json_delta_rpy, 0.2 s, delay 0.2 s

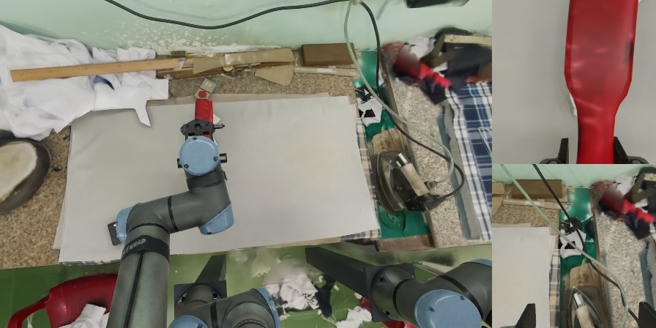R 376 -371 435, 50 -1 -87, -1 -100 1, 88. L 447 269 89, 18 9 -98, 6 -100 -8, 38. Camera 268 184 850, 21 -6 -98, -8 -100 4

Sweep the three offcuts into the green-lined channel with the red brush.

{"left": {"position": {"x": -0.5, "y": 2.6, "z": -9.6}, "grip": 0.01}}
